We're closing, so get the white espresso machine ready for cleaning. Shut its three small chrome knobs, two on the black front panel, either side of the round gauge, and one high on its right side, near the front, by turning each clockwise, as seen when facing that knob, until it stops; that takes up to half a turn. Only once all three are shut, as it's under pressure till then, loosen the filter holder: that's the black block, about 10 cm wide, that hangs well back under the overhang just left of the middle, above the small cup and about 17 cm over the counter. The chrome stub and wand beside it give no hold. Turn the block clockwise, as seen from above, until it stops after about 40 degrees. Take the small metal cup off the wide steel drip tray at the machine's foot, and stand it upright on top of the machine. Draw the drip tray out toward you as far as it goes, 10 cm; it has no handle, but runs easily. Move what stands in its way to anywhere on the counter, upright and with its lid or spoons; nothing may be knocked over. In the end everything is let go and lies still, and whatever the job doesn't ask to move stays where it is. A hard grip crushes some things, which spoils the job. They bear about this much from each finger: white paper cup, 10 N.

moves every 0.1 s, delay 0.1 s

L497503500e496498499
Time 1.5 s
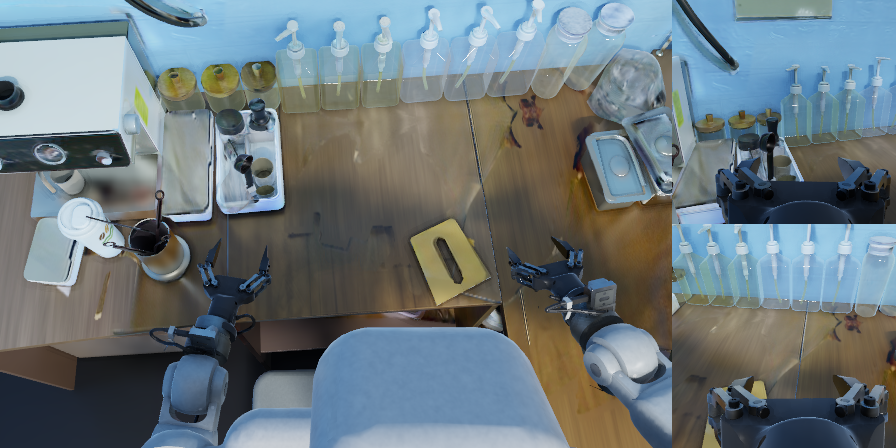C568 R585773351479558579597501524090e637690216 L450770352516525595599500484090e425751193

L487510499501497500500e484493498
L472520497502493500500e469485497
L460532492501491500500e458478497
L446539487500488500500e452473499
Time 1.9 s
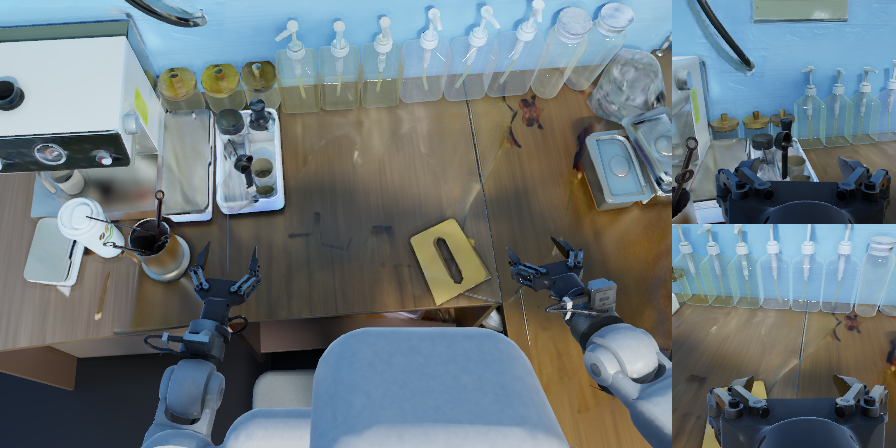C568 R585773351479558579597501524090e637690216 L439775351507521597600499493090e415746193

L433541483500486500500e451470503
L427539479499485501500e453469506
L427535477499484501500e459470508
L440526479499487501500e469476508
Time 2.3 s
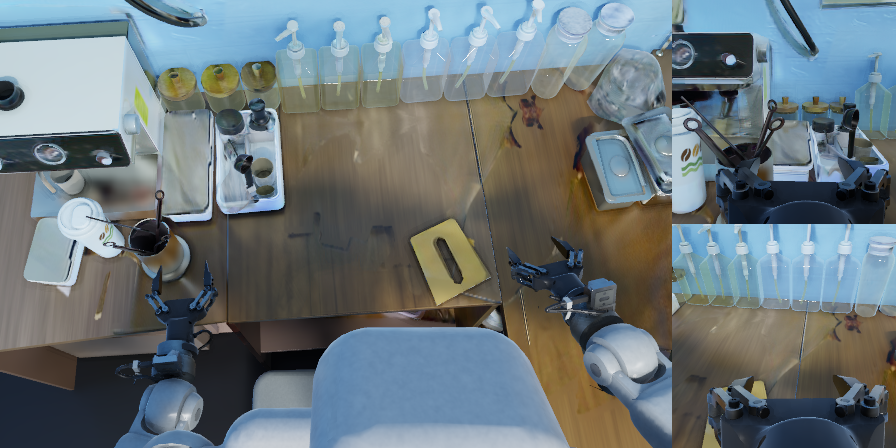C568 R585773351479558579597501524090e637690216 L413787346488520597599499513090e399736194

L462517485498492501500e481484505
L486507493499497501500e492493502
L498502498
hold
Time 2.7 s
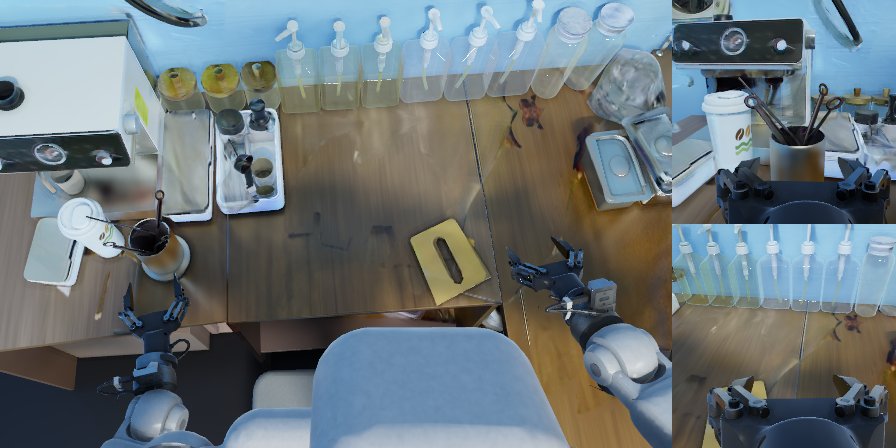C568 R585773351479558579597501524090e637690216 L400792341478521595597500523090e392730196

hold
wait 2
L499507506
L497513513498500500500
L494521523497500499500
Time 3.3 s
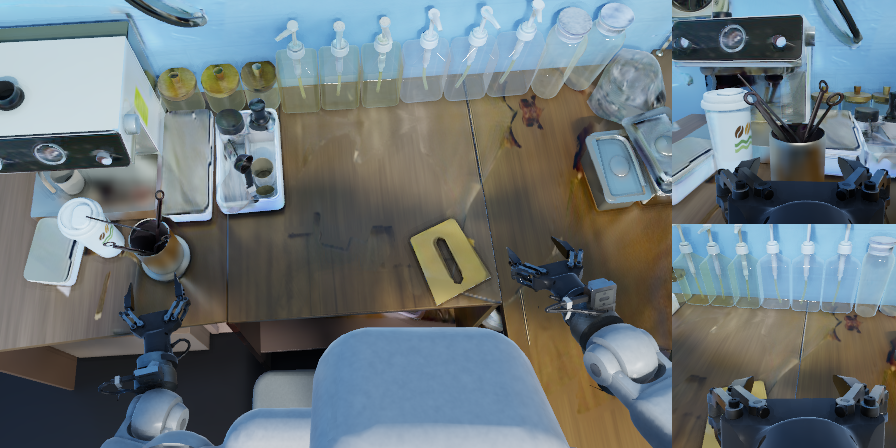C568 R585773351479558579597501524090e637690216 L400794342478521595597500523090e392732198

L493526529497500499500
L492526532
L492524533498500499500
L493516527
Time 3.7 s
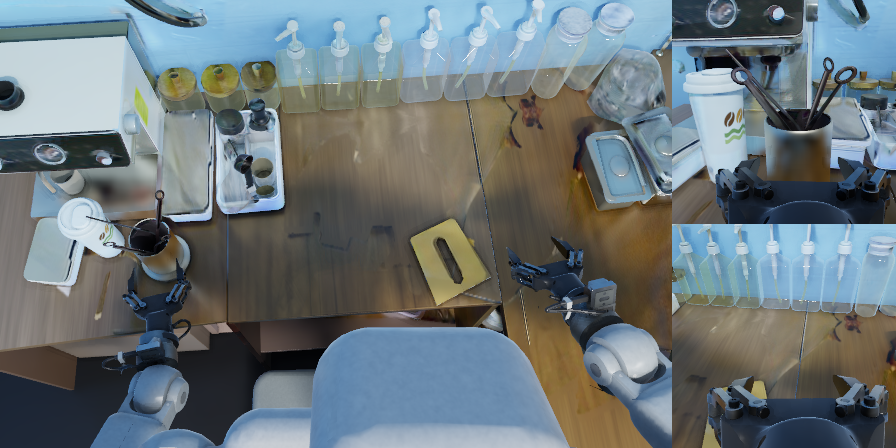C568 R585773351479558579597501524090e637690216 L397805355478526594597500522090e392741208

L494507520
L498505515
L498505513
L498504512
